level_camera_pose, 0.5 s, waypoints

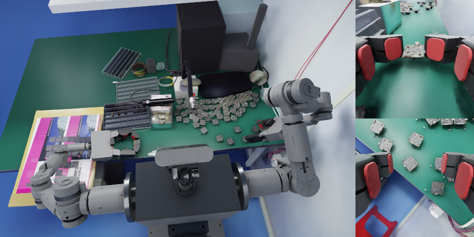R 431 1174 574, -30 90 30, 71 1 70, 106. L -270 1254 551, 93 31 21, 20 5 -98, 3. Camera 1284, -2 87 50, 100 2 0
R608793393470590530571501570106 L432814388593531521520505402003

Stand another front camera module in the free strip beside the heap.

L432801389593531522521506402000
